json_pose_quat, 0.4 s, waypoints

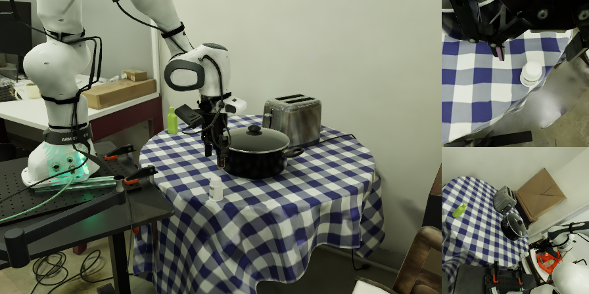R 346 -255 119, -1 1 -100, -13 -99 -1, 87. Camera -207 -1185 609, 49 79 -38, 85 -53 0
{"arm": {"position": [0.346, -0.255, 0.119], "rotation": [0.004, -0.998, 0.063, 0.008], "gripper": 0.087}}

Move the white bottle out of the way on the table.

{"arm": {"position": [0.345, -0.258, 0.118], "rotation": [0.000, -0.998, 0.061, 0.004]}}
